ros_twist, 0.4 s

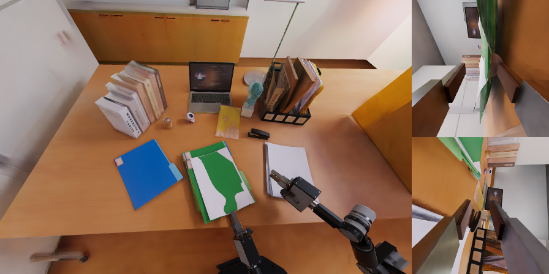R 603 -177 108, 91 35 -24, 22 8 97, 25. L 506 51 36, 100 5 0, 0 0 -100, 42. Base. Camera 483 208 745, 52 -19 -83, -28 -96 4

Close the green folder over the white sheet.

right_twist: {linear: {x: 0.000, y: 0.000, z: 0.000}, angular: {x: 0.00, y: 0.00, z: 0.00}}
right_gripper: {position: 0.025}
left_twist: {linear: {x: 0.010, y: 0.000, z: 0.000}, angular: {x: 0.00, y: 0.00, z: 0.00}}
left_gripper: {position: 0.043}
cmd_vel: {linear: {x: 0.000, y: 0.000}, angular: {z: 0.000}}
